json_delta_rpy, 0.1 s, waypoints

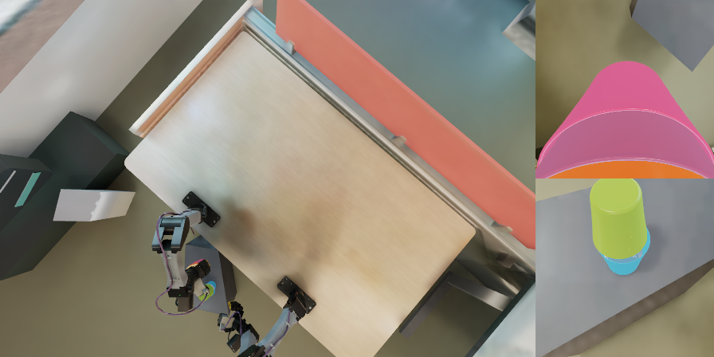R -349 -140 -146, -25 67 -70, 93 37 2, 83. L -204 127 70, 1 -1 -100, -96 29 -1, 73. Camera 280 123 1300, 4 3 -100, 66 -75 0

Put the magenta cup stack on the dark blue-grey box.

{"right": {"position": {"x": -0.1, "y": 0.1, "z": -0.2}, "rotation": {"roll": -0.1, "pitch": 0.1, "yaw": -0.1}}, "left": {"position": {"x": -38.2, "y": -9.9, "z": -78.9}, "rotation": {"roll": 0.4, "pitch": -0.5, "yaw": 2.4}, "grip": 0.73}}
